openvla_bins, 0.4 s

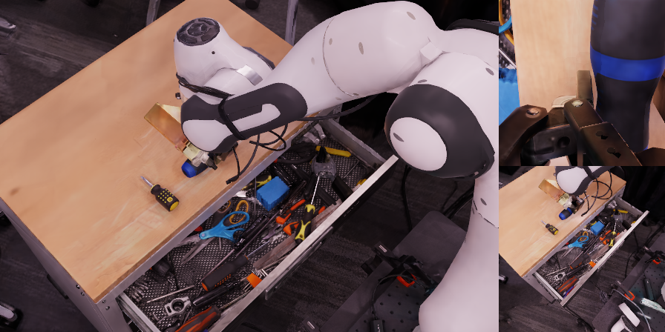R -77 -29 1256, 1 53 85, -71 -59 38, 38. Camera 1088, 0 -53 -85

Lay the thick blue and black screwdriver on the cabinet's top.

128 128 128 128 128 128 1
